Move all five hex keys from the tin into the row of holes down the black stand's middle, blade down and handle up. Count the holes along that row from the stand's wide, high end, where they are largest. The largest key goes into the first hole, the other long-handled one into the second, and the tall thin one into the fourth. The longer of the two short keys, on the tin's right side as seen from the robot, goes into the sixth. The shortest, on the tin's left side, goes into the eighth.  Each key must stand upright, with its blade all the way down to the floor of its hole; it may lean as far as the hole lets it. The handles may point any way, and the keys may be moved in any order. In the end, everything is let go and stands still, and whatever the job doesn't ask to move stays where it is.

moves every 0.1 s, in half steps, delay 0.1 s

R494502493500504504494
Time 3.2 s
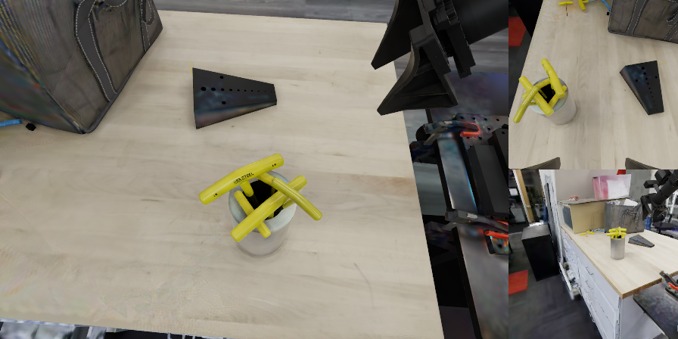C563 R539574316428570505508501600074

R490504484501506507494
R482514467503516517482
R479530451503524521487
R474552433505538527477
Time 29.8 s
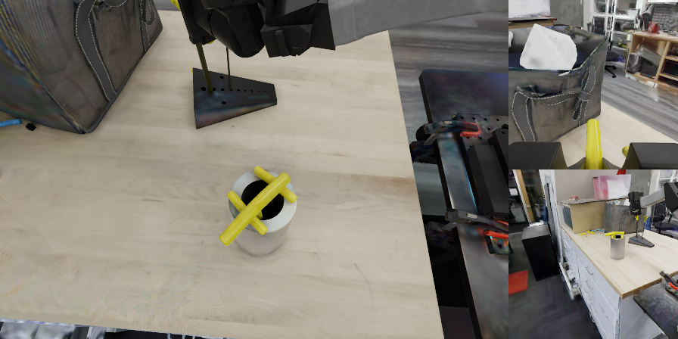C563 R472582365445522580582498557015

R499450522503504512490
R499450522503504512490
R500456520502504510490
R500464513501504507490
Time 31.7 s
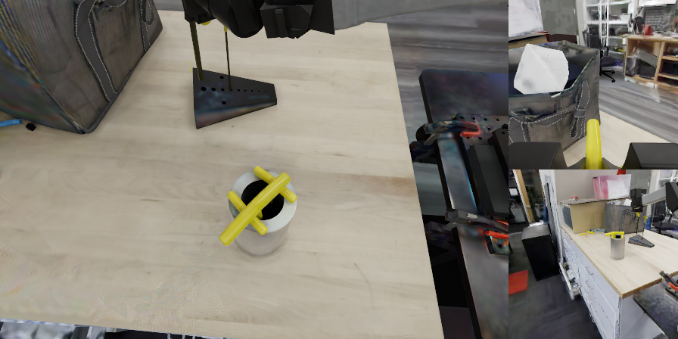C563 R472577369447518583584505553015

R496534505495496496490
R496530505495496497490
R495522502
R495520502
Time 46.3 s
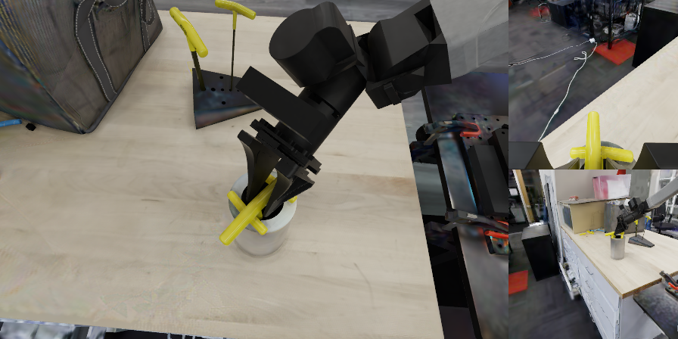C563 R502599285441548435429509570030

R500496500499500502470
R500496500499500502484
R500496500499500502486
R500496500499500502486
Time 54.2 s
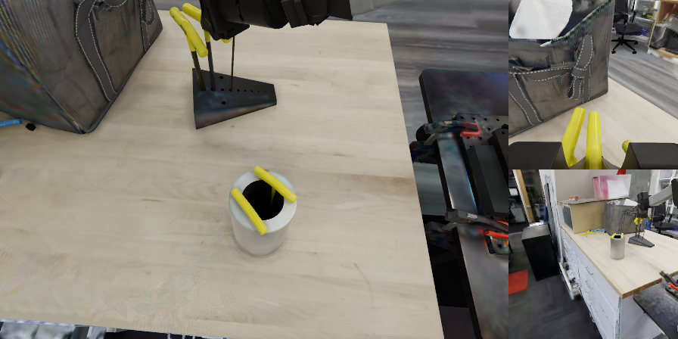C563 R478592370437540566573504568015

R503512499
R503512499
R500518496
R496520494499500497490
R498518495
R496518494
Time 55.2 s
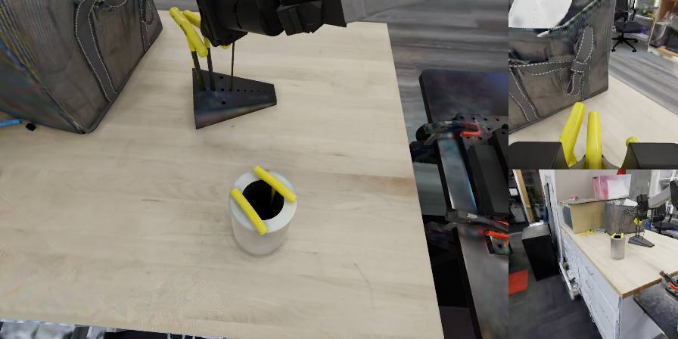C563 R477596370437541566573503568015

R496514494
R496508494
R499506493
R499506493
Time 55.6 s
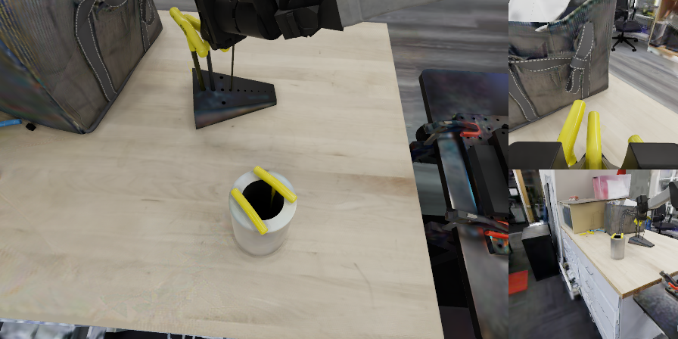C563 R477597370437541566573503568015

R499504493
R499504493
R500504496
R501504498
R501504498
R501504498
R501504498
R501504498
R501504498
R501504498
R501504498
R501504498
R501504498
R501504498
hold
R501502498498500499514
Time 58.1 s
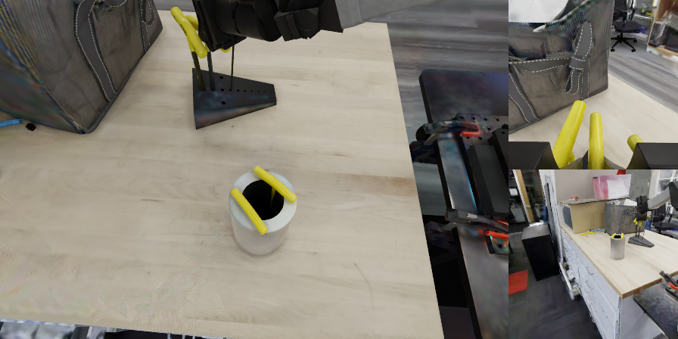C563 R477598371437541567574504567024

R510456487
R515428476
R517398468502500505500
R525380446501500512500
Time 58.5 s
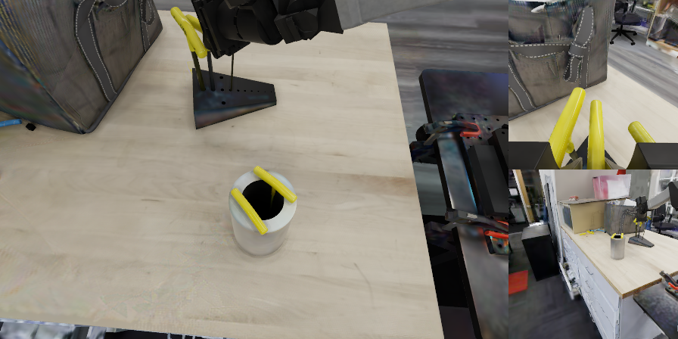C563 R480600367440548564573499568024

R529368432503500517500
R544390406503500517507
R558426388501500512507
R566462376497502505506
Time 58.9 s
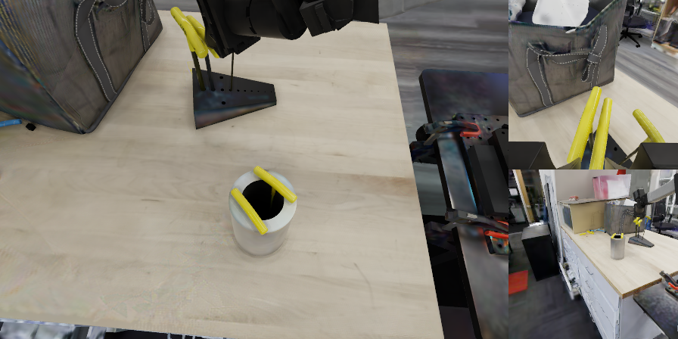C563 R484589354436545562570501571029

R568478373496502505500
R569478373497504505500
R570472376497506507500
R567468379498506510500
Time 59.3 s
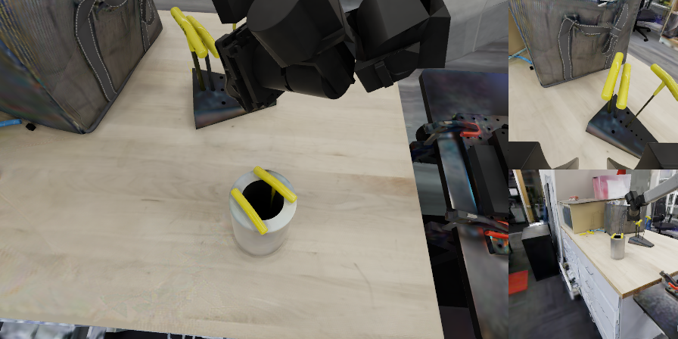C563 R493591330435549558567499575032

R566470381497506512500
R563476388494508513500
R559480395494508513500
R546486420494510513500
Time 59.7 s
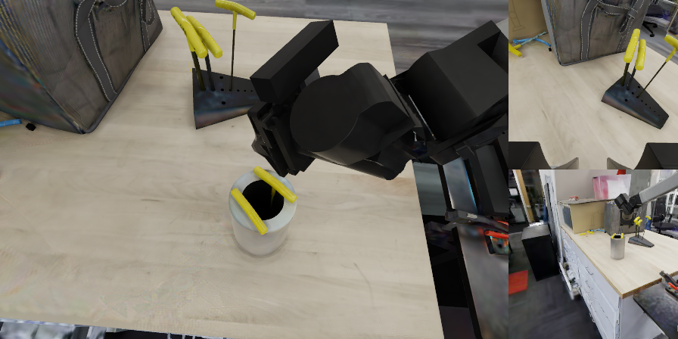C563 R504593306434551555564498577032

R536490442493510515500
R521494472496510514500
R515502491497510512500
R506498505498508508500
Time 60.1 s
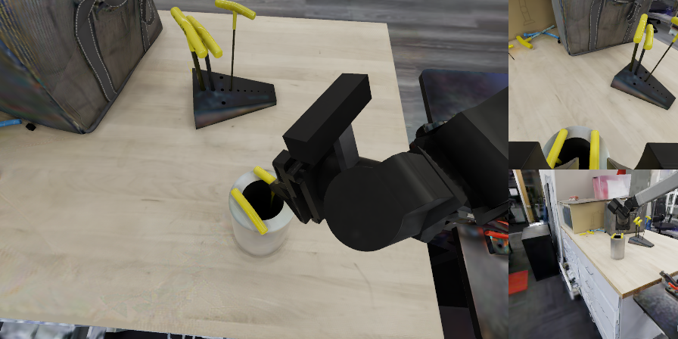C563 R509596294434551554564501577032

R500494509498506508500
R498490508499506506500
R503490508500504504500
R502488510502504505500
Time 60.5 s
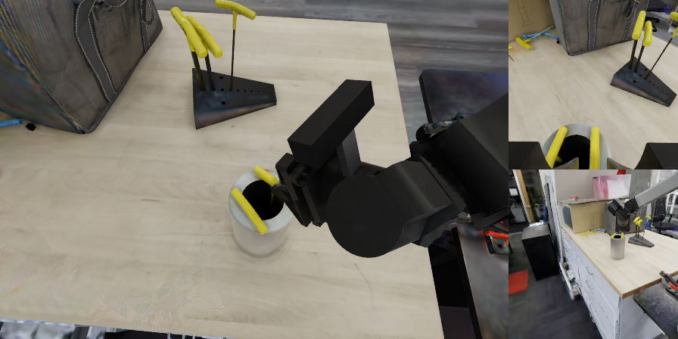C563 R509597294433551555565503576032

R502490510502504505500
R502488510502504505500
R503486508
R501486507
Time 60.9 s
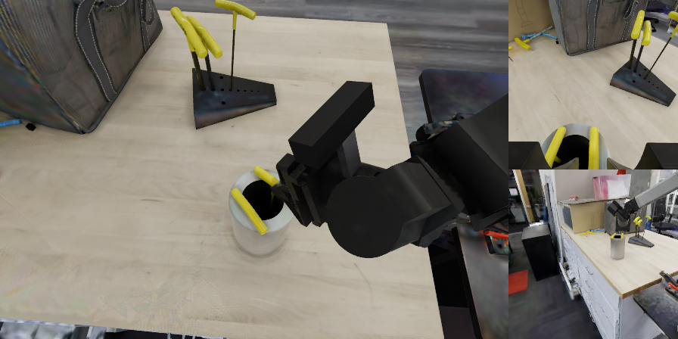C563 R509597294434550556565503576032

R502486505
R501488503
R499488502
R500486500
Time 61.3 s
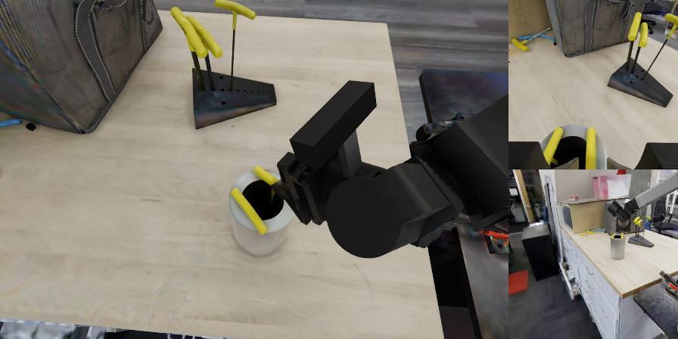C563 R509597295434549557566502575032

R500490500
R500494500
hold
hold
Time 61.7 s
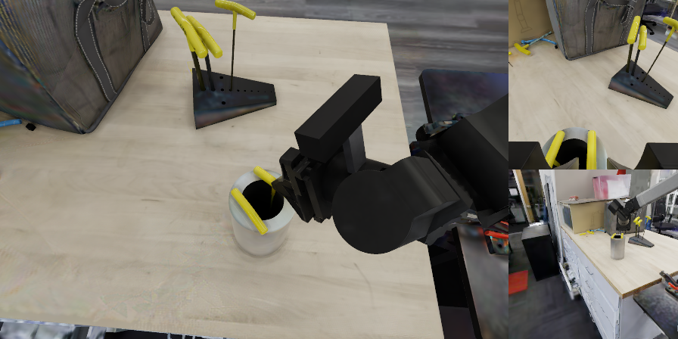C563 R509596295433548556566504575032

hold
R498510499
R496516498503502499500
R494524499
R493532501
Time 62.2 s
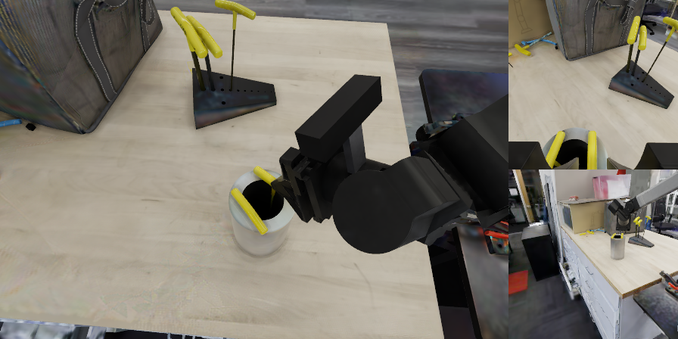C563 R509595295433548557566505575032

R495540502504500495500
R498546504506500492500
R498546504507500490500
R497550505507500490500
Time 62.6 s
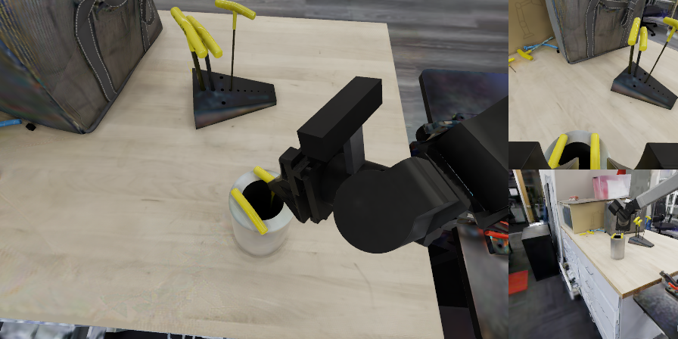C563 R508596295432546556567508574032

R497552505507500490500
R499554506506500487500
R499548506506500487500
R500542504505498489500
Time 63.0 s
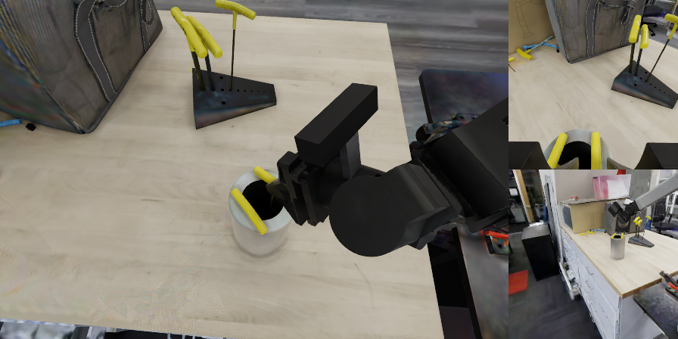C563 R507598295432546557567508574032

R499538502505498489500
R501538503505498489500
R501536503505498489500
R501536503505498489500
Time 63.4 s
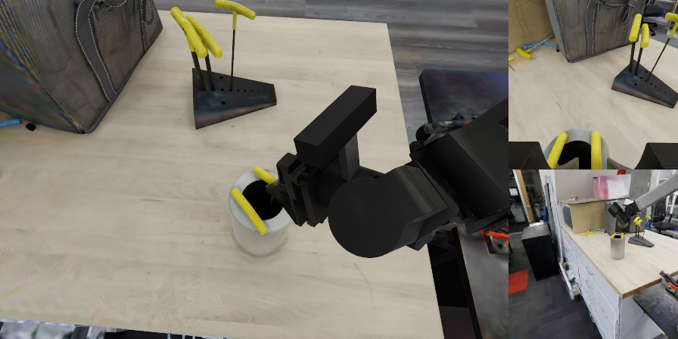C563 R507599295432546557567508574032

R501532503505498489500
R499520502503498493500
R500508500
hold
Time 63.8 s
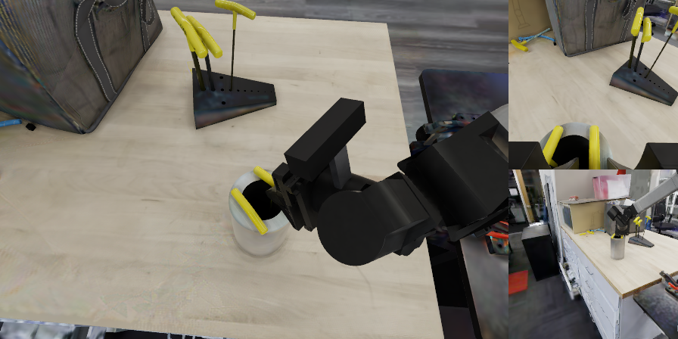C563 R508603295433547557566503575032

hold
hold
R499500502500500500468
R499498502500500500468
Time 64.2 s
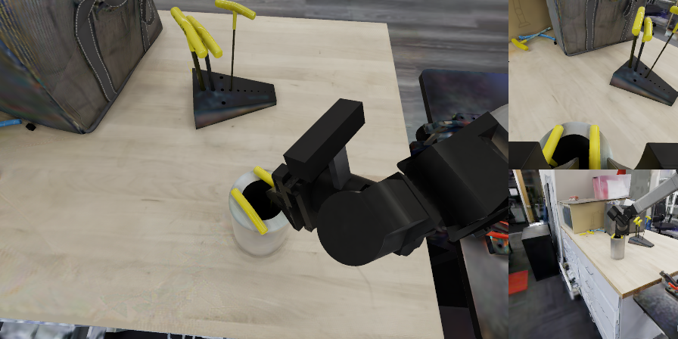C563 R508603295433548557566503575025

R499498502500502500482
R499498502500502500491
R497498501500502500491
R497498501499502502491
R498492499
R498486499
R496464498
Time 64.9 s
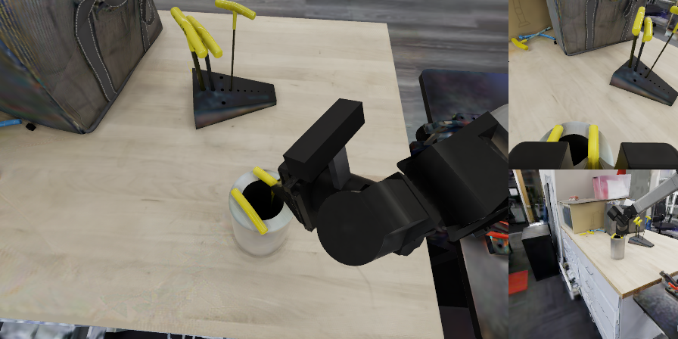C563 R508603295433548557566503575009

R495444496
R492408494500504504491
R490378493500508509491
R487348494499512513491
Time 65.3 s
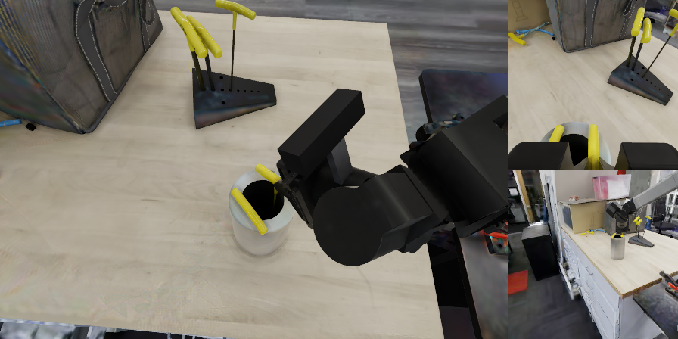C563 R509598295436552557566498575010

R488332492499514517491
R488340503498516519490
R488362516498518519490
R492410542498518514490
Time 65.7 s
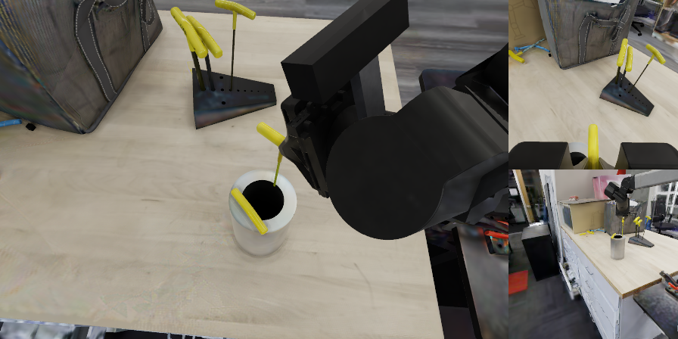C563 R509574296440551561571498571010

R492442565497518512490
R498484600498518508490
R501508617499516506490
R513532620499510502490
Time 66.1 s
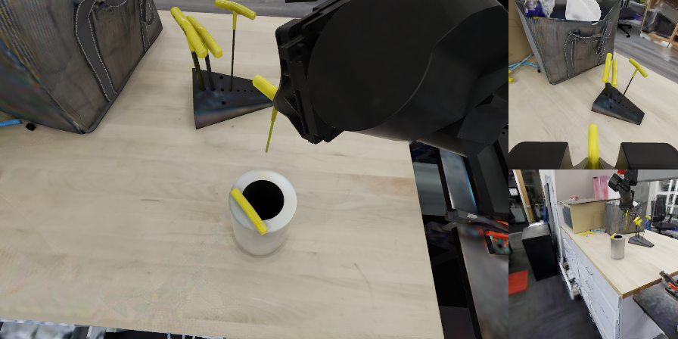C563 R506568308445549567578502563010

R521538617500506500490
R519538612500504500490
R518538610500502500490
R516542609501502498490
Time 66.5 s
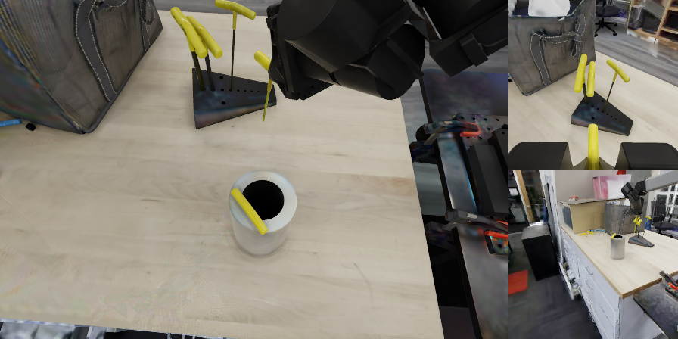C563 R506580330451550572583503555010

R516544609501500498490
R511544604500500500490
R508548603501500498490
R497552589502500496490
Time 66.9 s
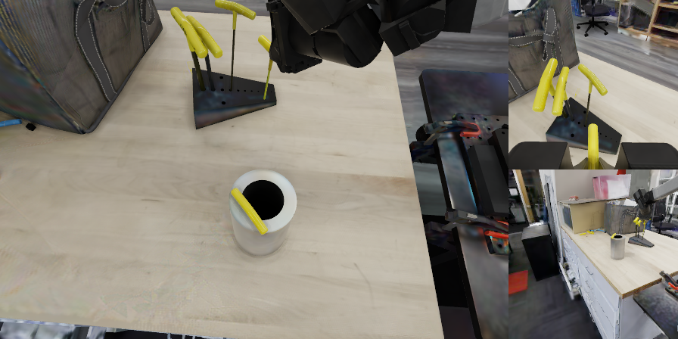C563 R508590353455549575587505550010

R486564577501498494490
R474570556498496490490
R463564542497496492490
R452536528
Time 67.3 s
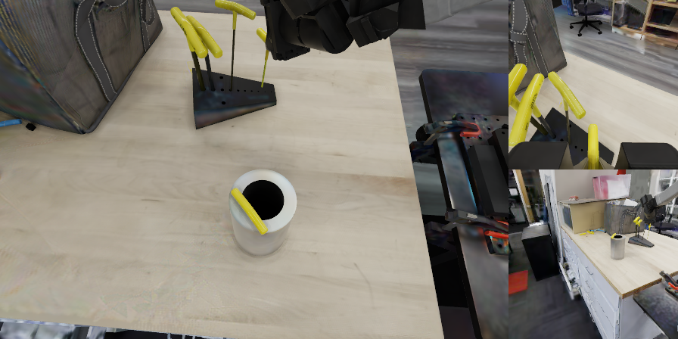C563 R507600365459551575588502547010

R439504523501494507490
R447482515504496511490
R457478513504496511490
R472480507504498506490
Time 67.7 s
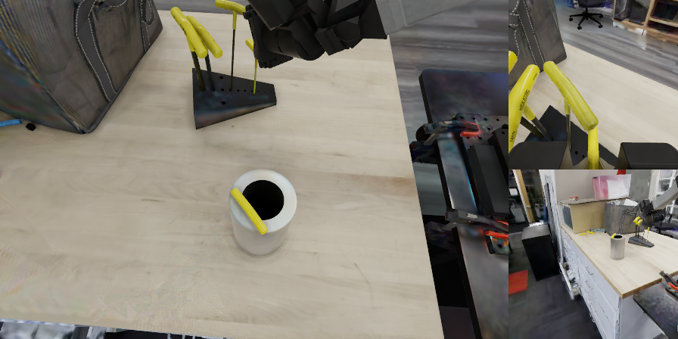C563 R501607368459553574588501548010

R480482504504498506490
R483480503504498506490
R486480502504498506490
R486480502502498505490
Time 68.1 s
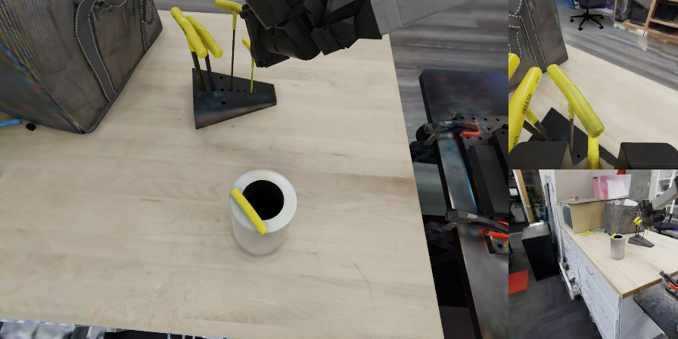C563 R500607369458552574587501549010

R486482502502498505490
R486482502502500505490
R491488500
R496494500
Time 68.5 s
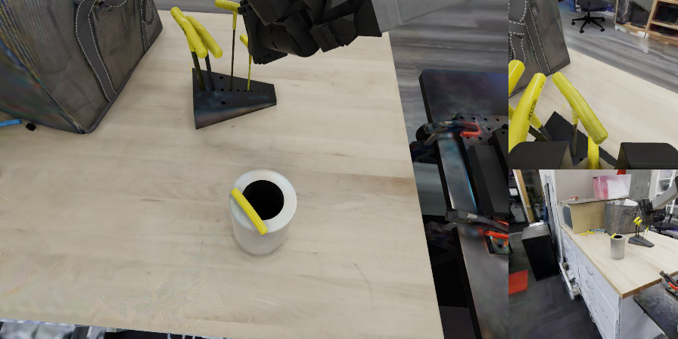C563 R498604369457551575587502549010

hold
hold
R494504499501500498490
R487508499502502496490
R490508498
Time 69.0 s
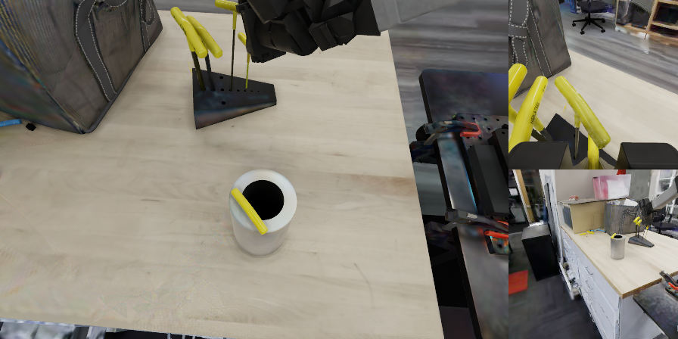C563 R497605370457550575587502549010

R494510499502504492490
R497510503502504490490
R497506503503504493490
R498506499503504493490
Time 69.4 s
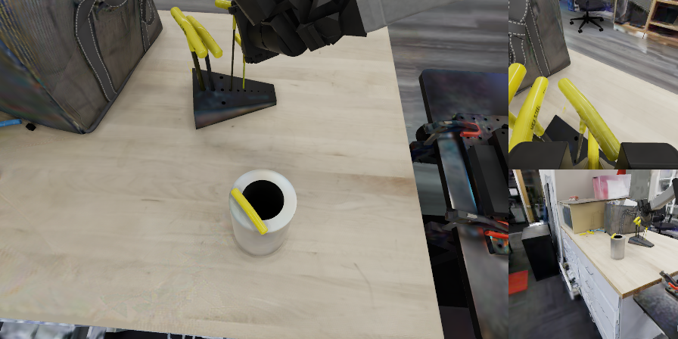C563 R495606371459551575588500548010

R501506498503504493490
R499504497503502495490
R503504495
R503504493
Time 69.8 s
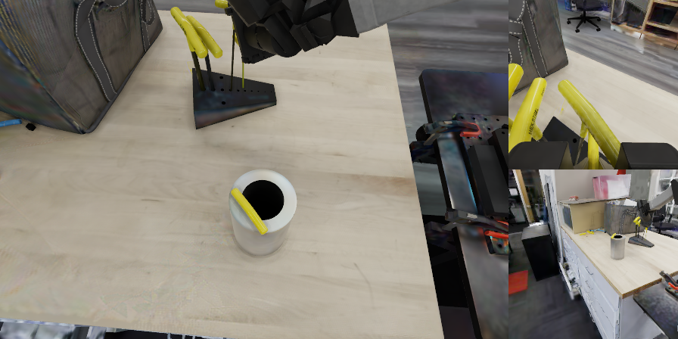C563 R494607372461551576588498547010

R503502493
R503502493
R503502493
R502502492
R501502494
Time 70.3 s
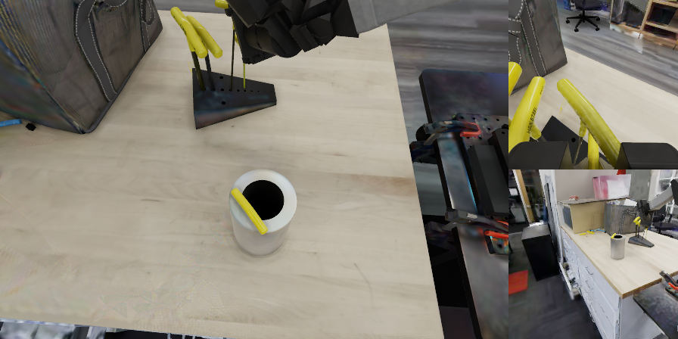C563 R495607371461552576588497547010

R500502496
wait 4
R501504498
R501508498
R501510498499500497490
R503514499
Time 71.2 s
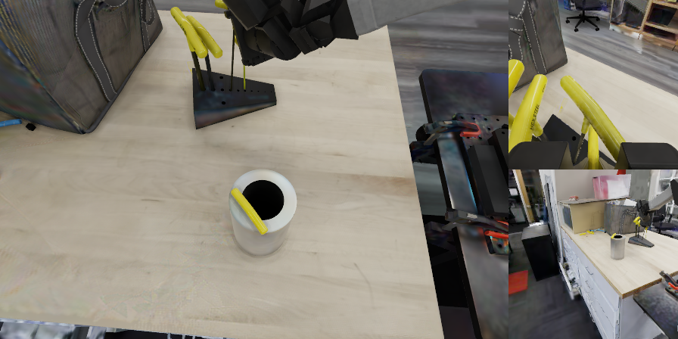C563 R495607371462552577588496547010

R499510497497502501490
R497504497495506506490
R498502499500500500490
R502502501503496495490
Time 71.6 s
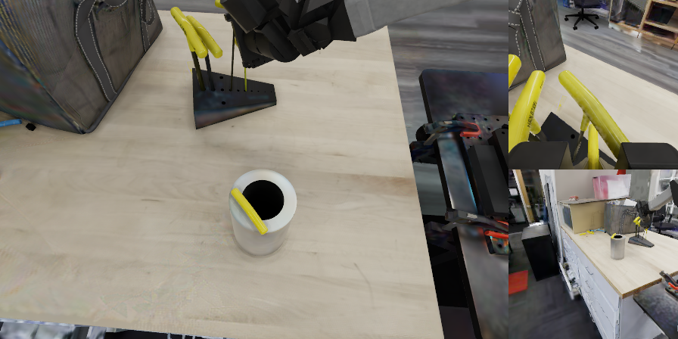C563 R495608371463553576589496546010

R498502499500500500490
R495504497496504509490
R496502498498502504490
R500504500502496496490
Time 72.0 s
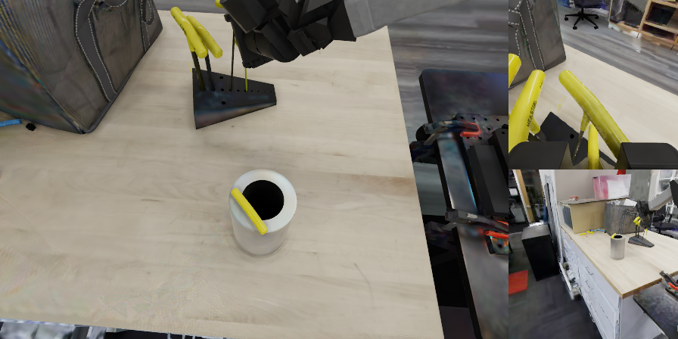C563 R495609371463552577588495547010

R496504500499500502490
R492504498496504509490
R494504499498502504490
R497504501502496496490
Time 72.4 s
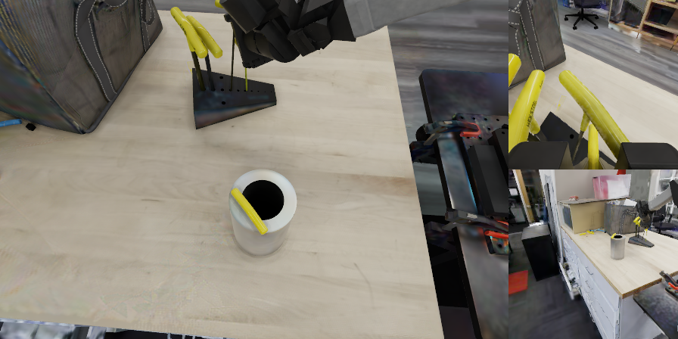C563 R495609371463552577588494546010

R494506499498500504490
R493506497495504511490
R495506497497500505490
R498506499501496498490
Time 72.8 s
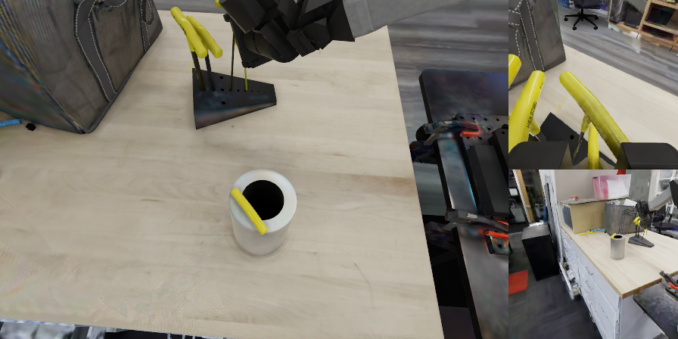C563 R495608371463552577588495546010

R496508498498500504490
R491508496495504511490
R495508497498500504490
R501508498502496496490
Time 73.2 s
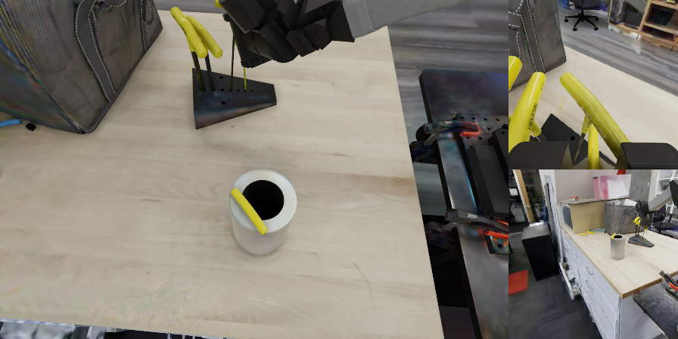C563 R495608371463552577588495546010

R497508497497500501490
R496510494494504508490
R497508497497500503490
R503510497500496496490
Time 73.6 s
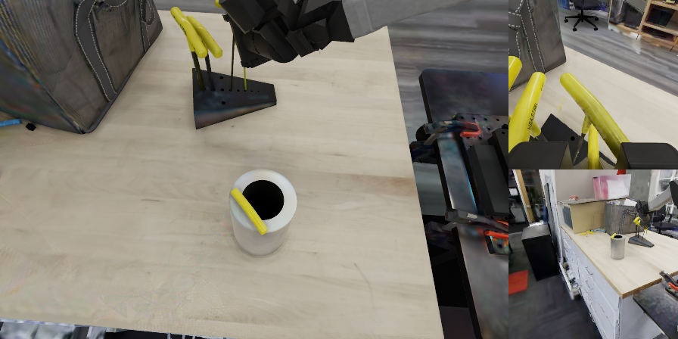C563 R495608371463552577589495546010

R500510496497500501490
R498510495494504508490
R500510496497500501490
R504510495499496493490
